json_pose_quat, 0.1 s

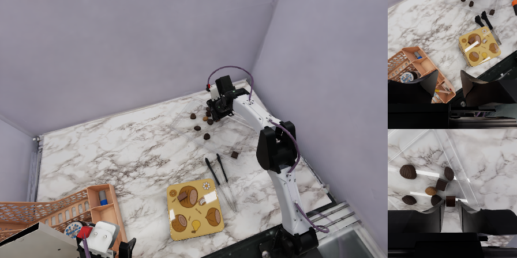R 583 -293 24, 49 10 -87, 19 -98 0, 34. L 194 172 208, 68 -45 -57, -55 -83 0, 64. Camera 125 -10 756, 50 -17 -85, -34 -94 -1
{"right": {"position": [0.583, -0.293, 0.024], "rotation": [0.027, -0.961, -0.094, -0.258], "gripper": 0.034}, "left": {"position": [0.194, 0.172, 0.208], "rotation": [0.132, 0.848, -0.258, 0.444], "gripper": 0.064}}

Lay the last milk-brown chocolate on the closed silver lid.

{"right": {"position": [0.583, -0.294, 0.026], "rotation": [0.025, -0.962, -0.093, -0.257], "gripper": 0.029}, "left": {"gripper": 0.065}}
